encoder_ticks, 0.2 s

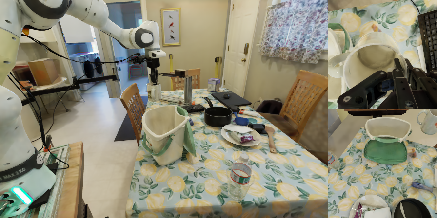R joints 44 31 -18 -89 10 117 55, 606 333 313, -1 0 -100, 49 87 0, 6. Camera 313 -523 577, 33 84 -43, 92 -40 -6
2543,2397,1839,1040,2162,3382,2669,6

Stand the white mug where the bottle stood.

2529,2349,1805,997,2155,3382,2696,0
